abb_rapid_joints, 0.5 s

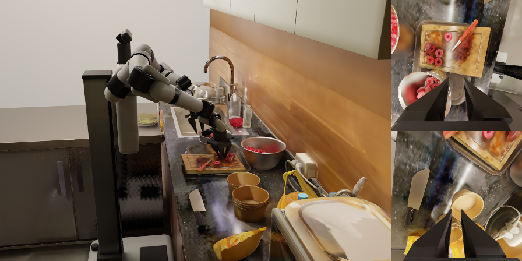R joints -49 85 -63 -116 -17 -4 -53, 381 -301 166, 14 8 -99, 87 46 16, 18. L joints -38 53 -60 -141 18 67 -25, 330 29 166, 15 -35 -92, -98 -17 -10, 30. Camera 61 -1807 846, 13 93 -34, 99 -14 0
T_ROB_R: MoveAbsJ [-48.9,85.3,-62.7,-116.1,-17.1,-4.4,-52.7], vmax, fine, tool0;
T_ROB_R: g_MoveTo 17.7;
T_ROB_L: MoveAbsJ [-37.7,52.9,-60.5,-141.3,17.9,67.4,-25.4], vmax, fine, tool0;
T_ROB_L: g_MoveTo 29.8;

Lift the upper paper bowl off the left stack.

T_ROB_R: MoveAbsJ [-38.9,76.3,-50.5,-89.6,-31.4,-34.0,-42.2], vmax, fine, tool0;
T_ROB_R: g_MoveTo 18.8;
T_ROB_L: MoveAbsJ [-18.7,27.7,-57.4,-122.8,16.2,53.8,-8.6], vmax, fine, tool0;
T_ROB_L: g_MoveTo 29.2;
